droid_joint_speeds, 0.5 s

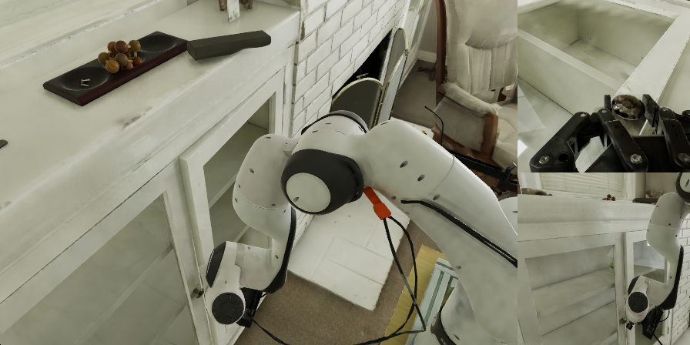R joints 4 59 8 -106 -113 140 99, 590 44 80, 50 -45 -74, -12 81 -57, 38. Camera 144 496 1088, 41 -62 -67, -83 -55 0

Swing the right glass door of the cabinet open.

[0.00, -0.14, -0.04, -0.40, -0.53, -0.05, 0.36, 1.00]
